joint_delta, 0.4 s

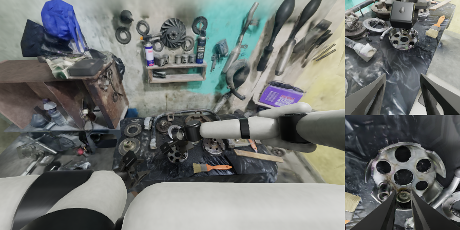R joints -47 18 -85 -91 -21 42 -58, 416 20 25, 0 1 -100, 89 46 1, 23. L joints 38 109 -13 -132 38 -31 -3, 308 187 74, 51 -72 -47, -81 -58 0, 55. Torso joints 663. Base. Camera 64 63 634, 71 1 -70, 1 -100 0

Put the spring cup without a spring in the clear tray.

R450555519412545517475494 B500500500
